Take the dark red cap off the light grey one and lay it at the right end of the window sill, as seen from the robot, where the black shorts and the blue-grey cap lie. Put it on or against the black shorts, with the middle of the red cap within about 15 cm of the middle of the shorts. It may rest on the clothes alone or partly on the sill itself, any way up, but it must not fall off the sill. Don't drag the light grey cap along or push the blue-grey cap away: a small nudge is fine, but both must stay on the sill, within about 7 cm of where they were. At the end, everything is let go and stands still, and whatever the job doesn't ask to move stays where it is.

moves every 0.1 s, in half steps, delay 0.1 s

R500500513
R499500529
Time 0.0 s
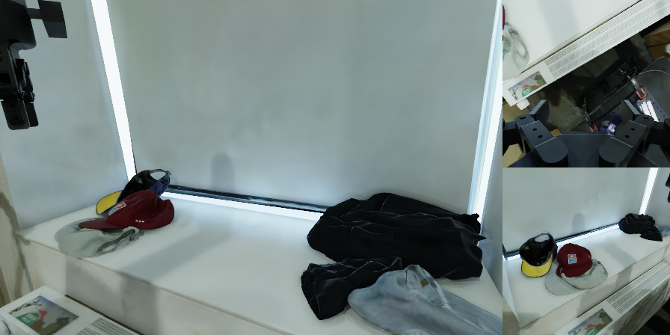C511 R416499348503600503553501415085

R497502566500504500500
R496504599498506499500
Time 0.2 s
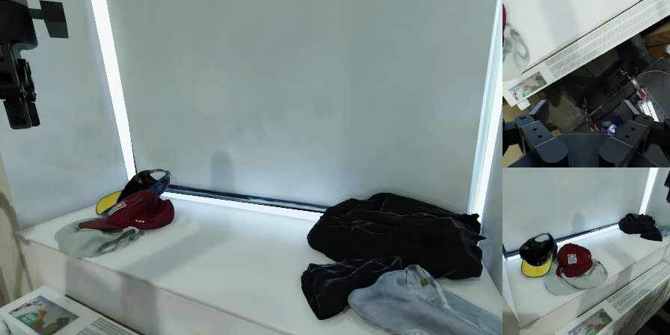C511 R417499350503600503553501415085

R495510641498510499500
R493516672496512498500
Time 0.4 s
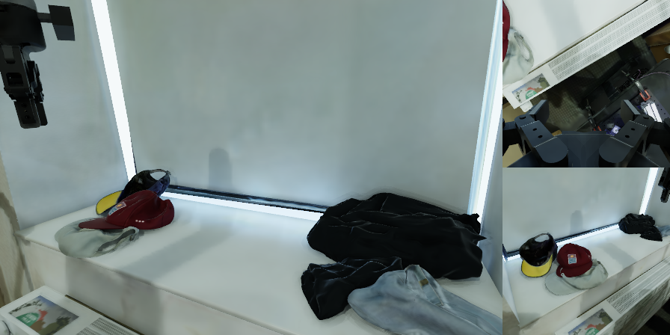C511 R417499355503600503552501415085

R491526696496514498500
R489534708496516498500
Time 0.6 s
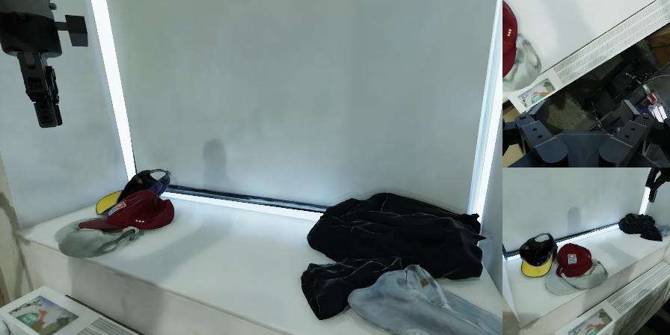C511 R416499365504600503550500413085

R489544715496518498500
R489550717496520498500
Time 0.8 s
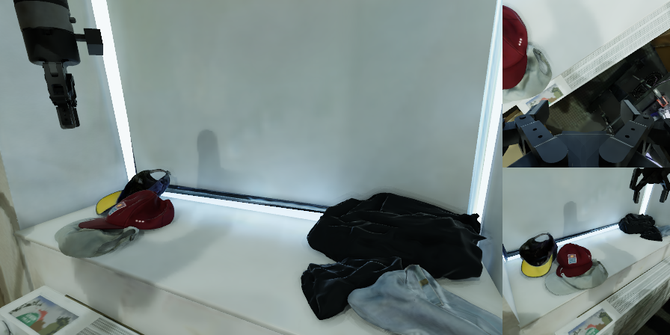C511 R416501377504600502547500412085

R488560716496520498500
R488566716495520497500
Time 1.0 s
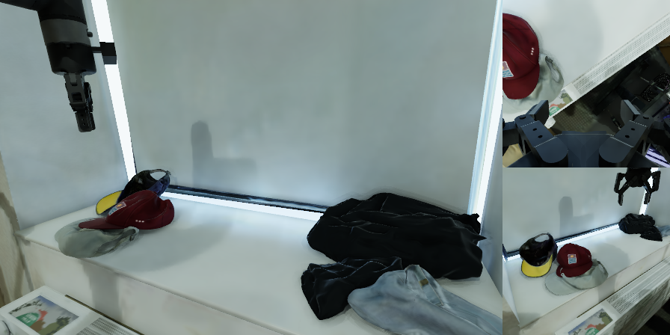C511 R416503390504600501544499410085

R488576712495520497500
R489582710495520497500
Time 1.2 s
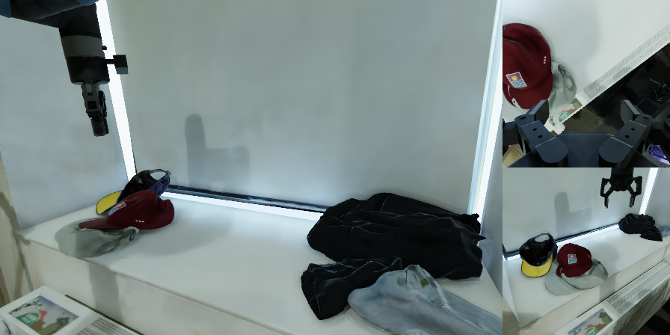C511 R415507403505600500540498408085

R489592706496520498500
R490600704496520498500
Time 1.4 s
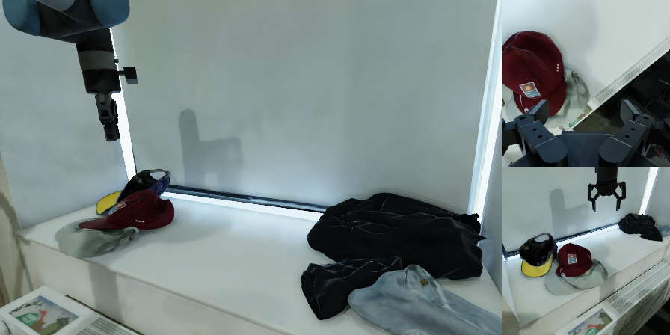C511 R415511416505600499536497407085

R489610697496518498500
R489620692496516498500
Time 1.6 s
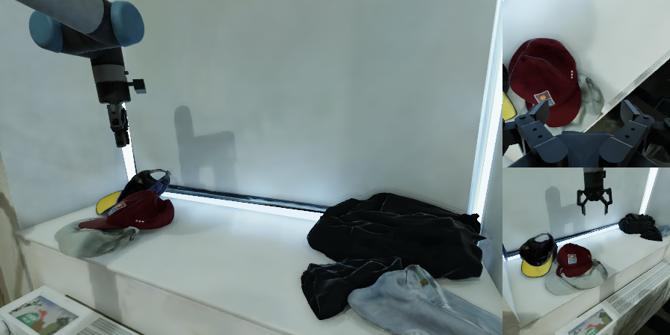C511 R415517428506600498532496405085

R489626679496514498500
R489632665496512498500
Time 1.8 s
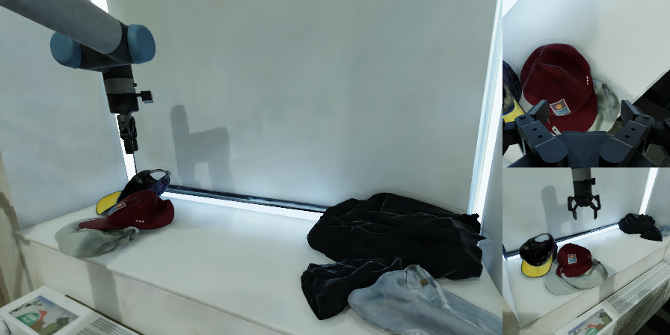C511 R414523440506600497528496404085

R489626639496510498500
R491620614498506499500
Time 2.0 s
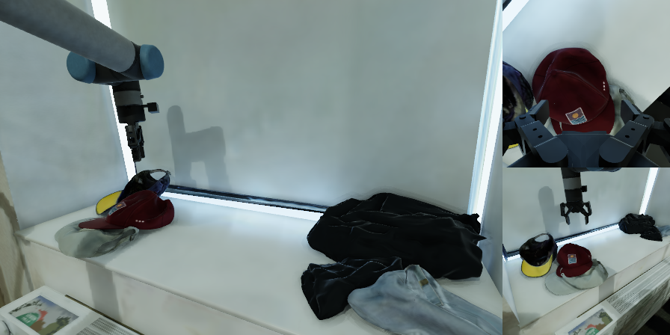C511 R414531451506600497526495403085

R493598584
R494580560
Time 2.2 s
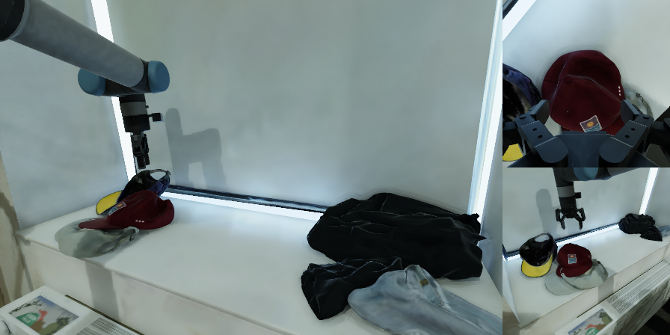C511 R413538458507600496524495403085

R495554536
R496534521
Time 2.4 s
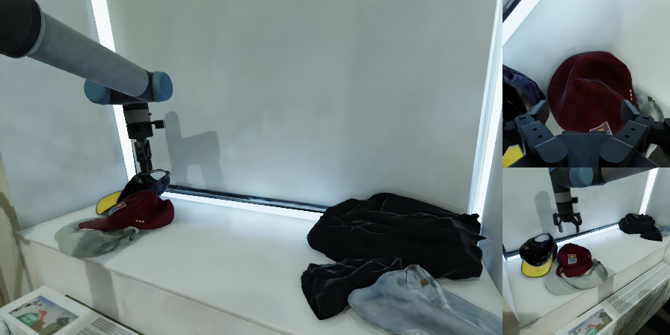C511 R413543462507600496523495403085

R495522511
R495512504
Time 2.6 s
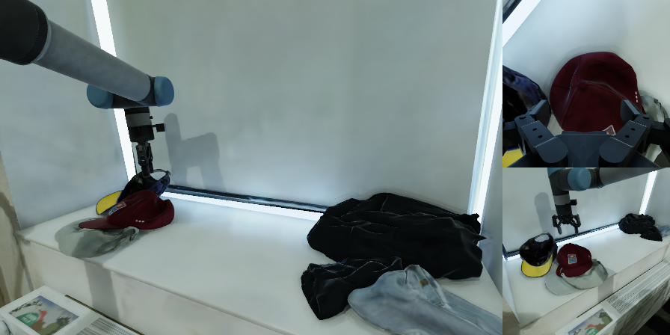C511 R413545464507600496523495403085

R496510503
R496508500
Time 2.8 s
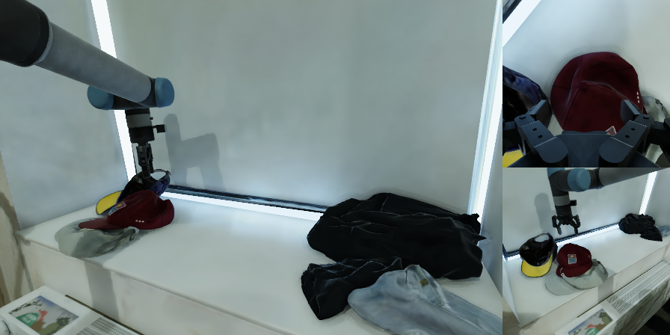C511 R413545464507600496523495403085

R496506500
R497504501
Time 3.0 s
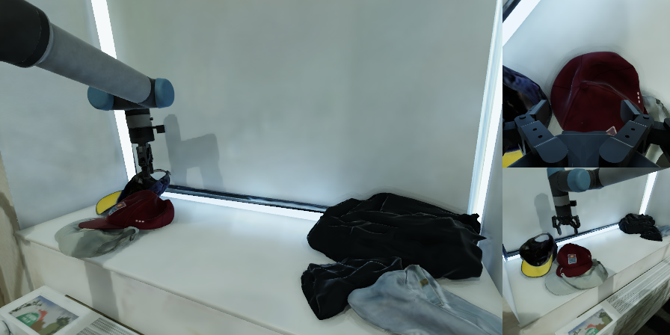C511 R413546464507600496523495403085

hold
hold
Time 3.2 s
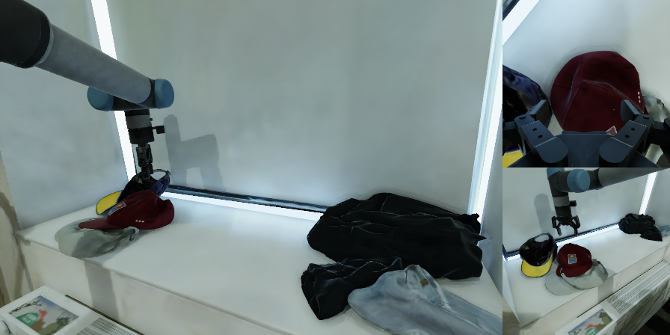C511 R413546464507600496524494403085

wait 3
R512508499500502500495
R521516502500502500495
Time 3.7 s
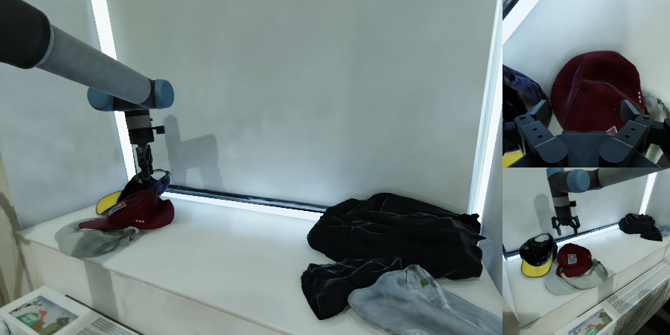C511 R413546464507600496524494403085

R534542504503502499490
R545568505503502499490
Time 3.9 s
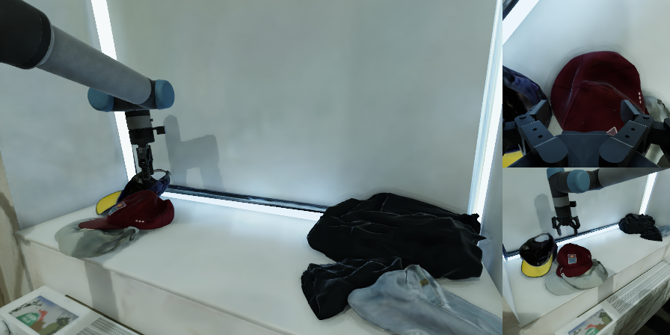C511 R413547464507600496523494403082

R543584504503502499493
R538596501503502499493
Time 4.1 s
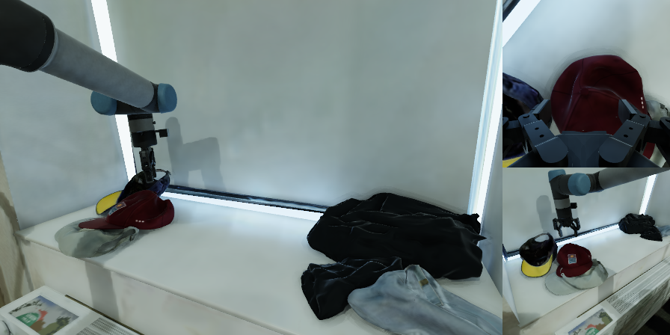C511 R416551465507600497523495403075

R528590499
R521580498
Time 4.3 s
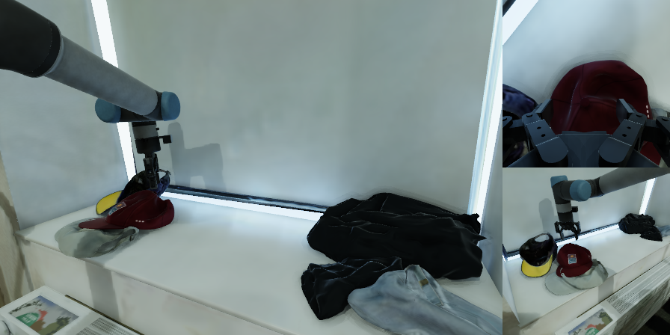C511 R418557465507600497523496403073

R516570495
R513562496
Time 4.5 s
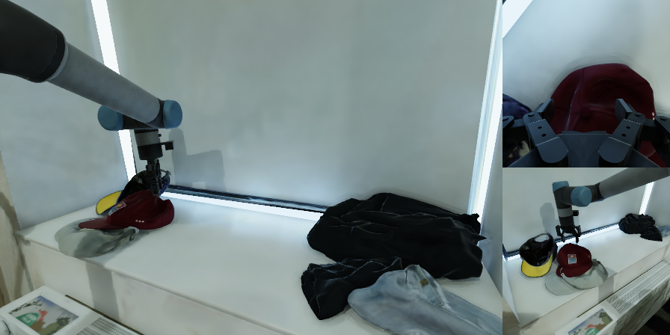C511 R419560465507600498522496403073

R512554495
R509548496
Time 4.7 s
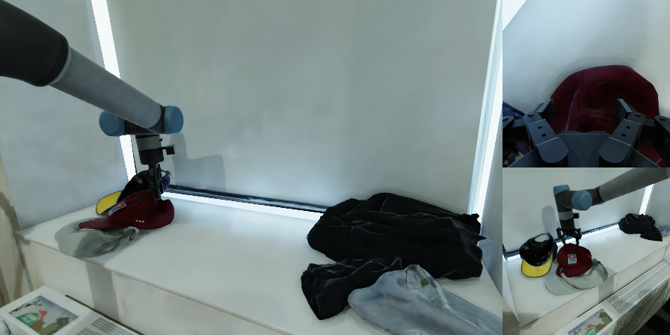C511 R419564465507600498522496403073

R509536496
R507526495
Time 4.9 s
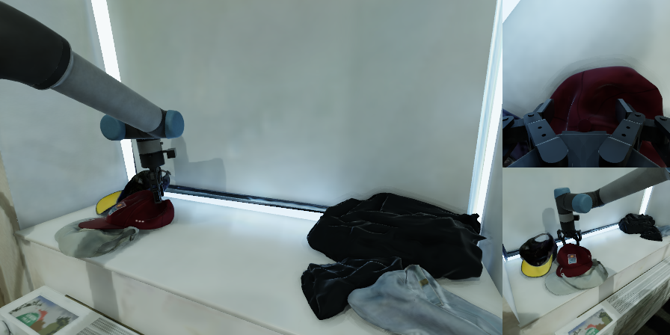C511 R419567465507600498522496403073

R506516496499500502460
R506510496499500502460
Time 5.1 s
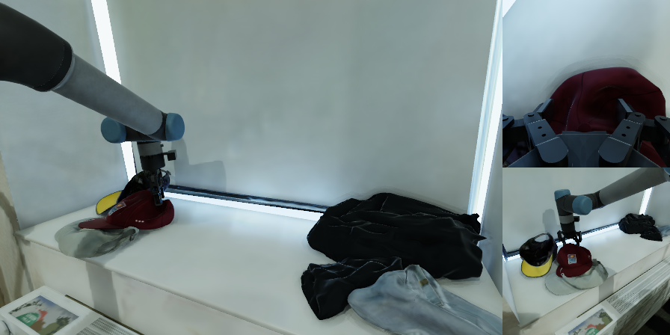C511 R420568465507600498522496403073

R506508496500500500460
R505506496
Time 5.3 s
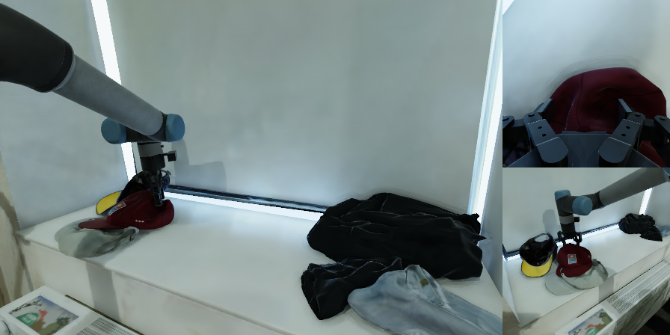C511 R420569465507600498522496403065

R505504496500500500460
R504504497500500500460
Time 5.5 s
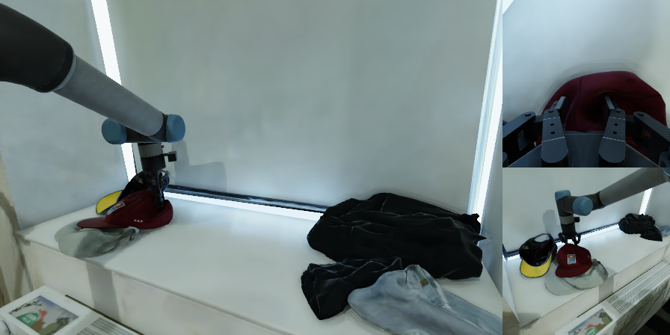C511 R420569465507600498522496403042

R502502496500500500460
R502502496497500501460
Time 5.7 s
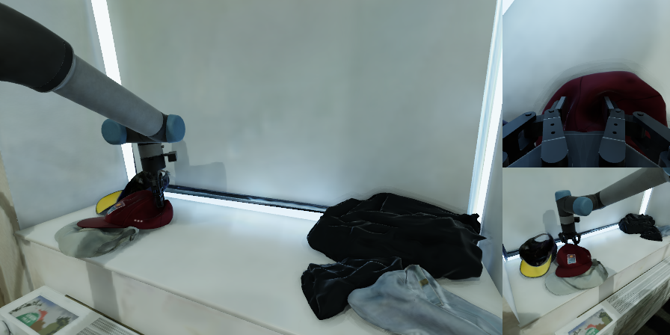C511 R420569465507600498523497403041

R502502496
R502502496
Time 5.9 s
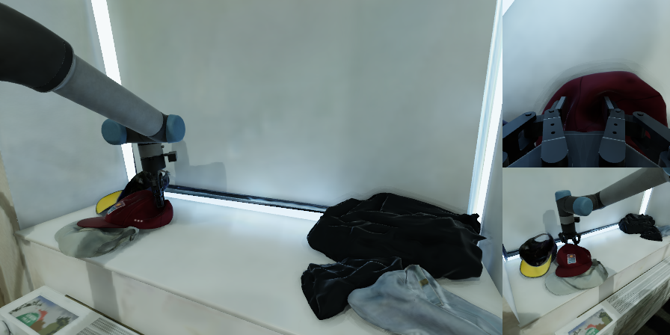C511 R420569465507600498523497403041

R502502496
R502504496
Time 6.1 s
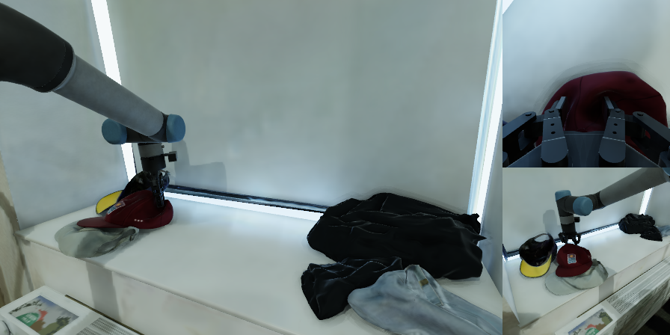C511 R420569465507600498523496403041

hold
hold
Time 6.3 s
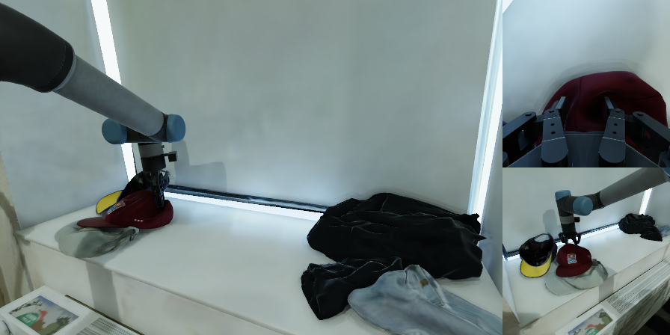C511 R420569465507600498523496403041

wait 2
R501494498
R501484498
R504458497
R505436498
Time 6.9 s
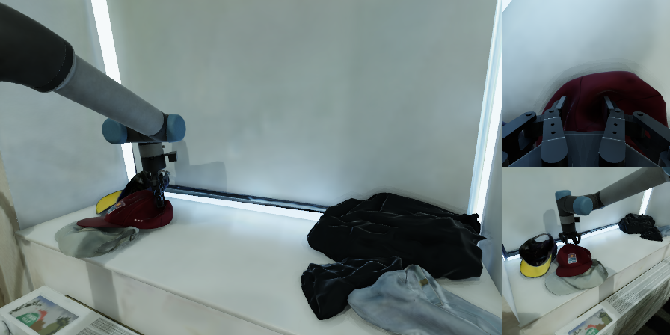C511 R420569464507600497523495403041

R519400494
R532372490
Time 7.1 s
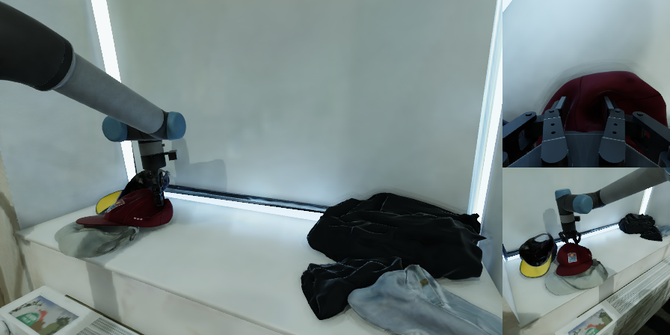C511 R420566464506600496523495403041

R566354473
R593344460
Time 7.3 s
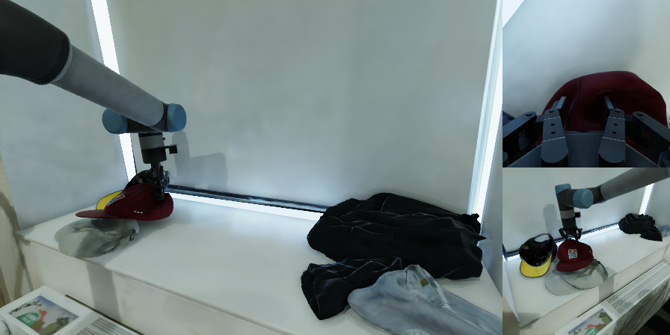C511 R422560463506600496523495403041

R626350443504502497490
R650360431
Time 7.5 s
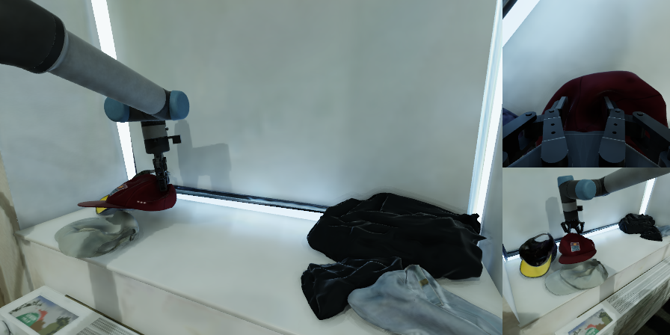C511 R427552461506600496523495403041

R670378423505504496490
R683396416505506494490
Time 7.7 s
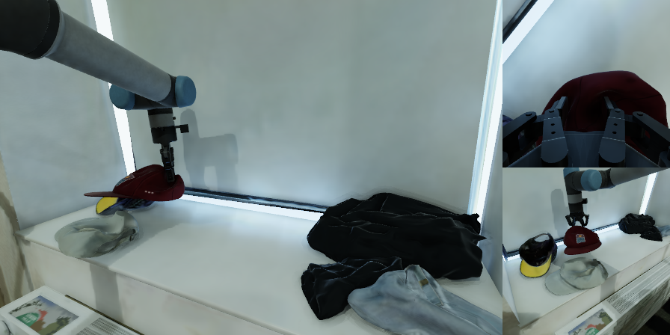C511 R436544457507600496522495403041

R690412411505510491490
R694424407505512491490
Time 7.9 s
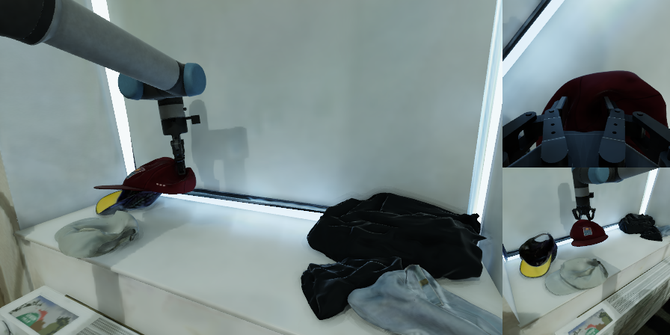C511 R447538453508600497521496402041

R697434406505514489490
R700442405506516488490
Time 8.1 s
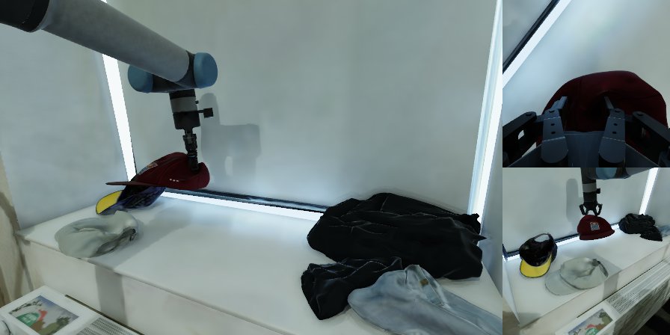C511 R462533446510600498518496402041

R702448404506518485490
R702454404506518483490
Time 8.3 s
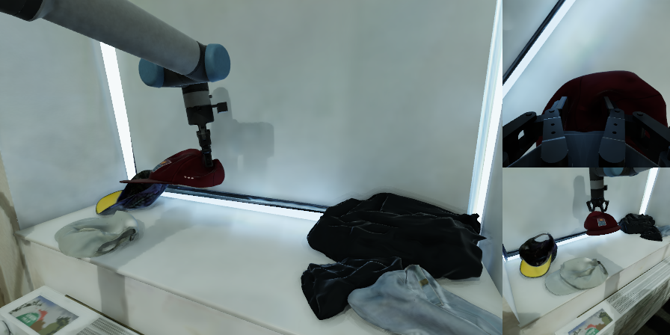C511 R474531440512599498514497401041

R703460402506520483490
R703464402506520483490
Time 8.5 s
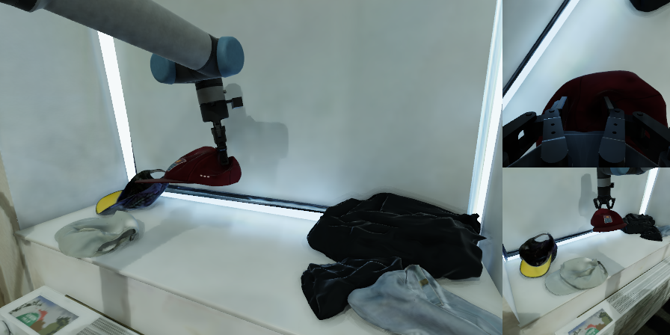C511 R486529434515599499510497401041

R703470402506520483490
R705472403506520483490
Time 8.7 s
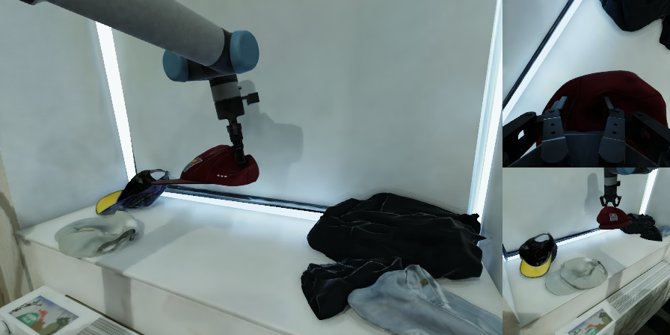C511 R495528430517598499507498400041

R705478403506520483490
R705482403506520483490
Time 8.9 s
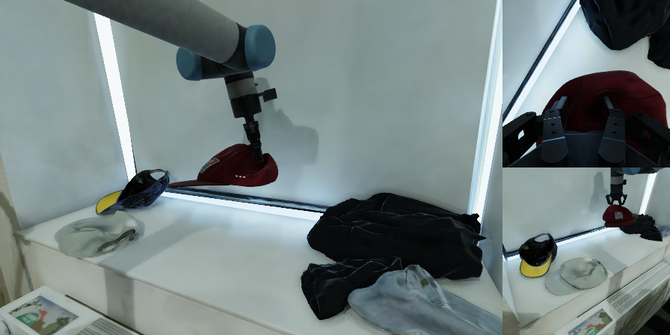C511 R508527424520598499503499400041

R707490404506518483490
R707496404506516485490
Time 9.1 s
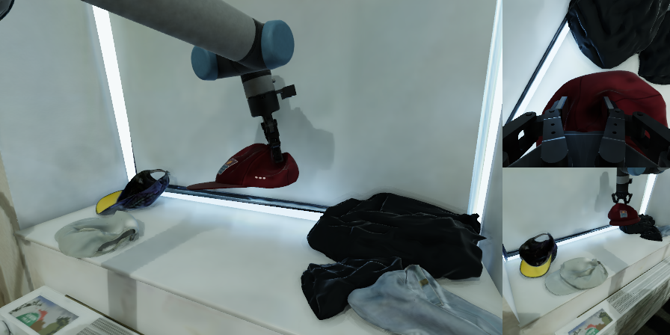C511 R520526418524597499498500400041

R707504404505514487490
R706512406505512489490
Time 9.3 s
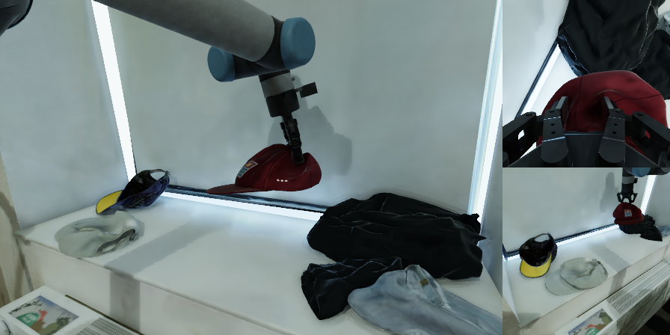C511 R535526411527596500494501400041

R701526408505510491490
R695536409504508493490
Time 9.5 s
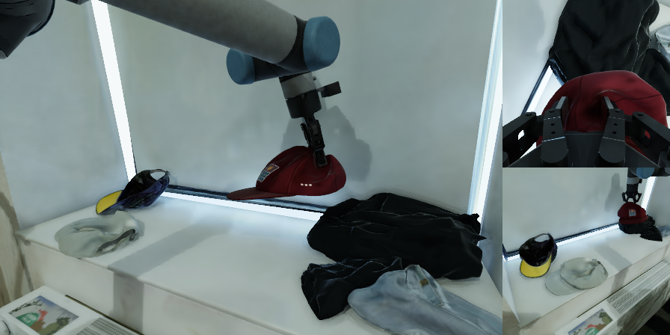C511 R545527406528596500492502400041

R677552418503506495490
R659566427
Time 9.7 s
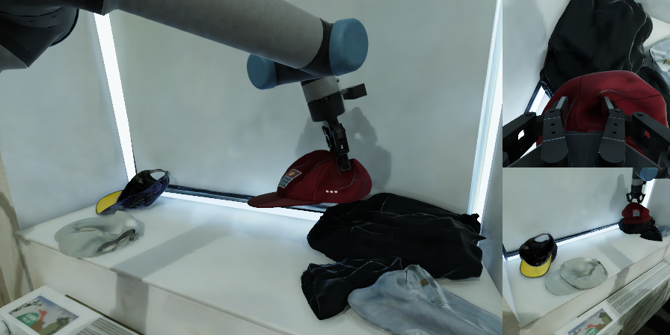C511 R556530401530596500491503400041

R624576442
R596582457
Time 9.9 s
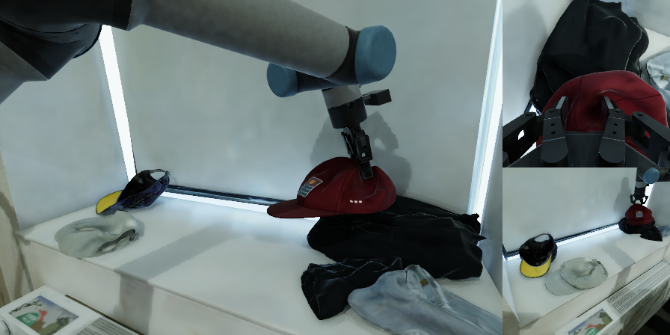C511 R566534396530595500490503401041

R566578473
R543572482
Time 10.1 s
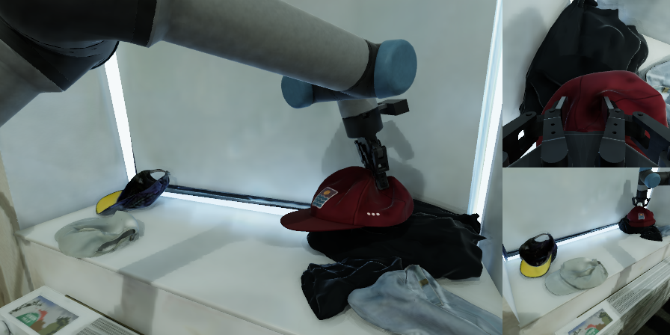C511 R572539393530595500489503401041

R527566491
R516562495
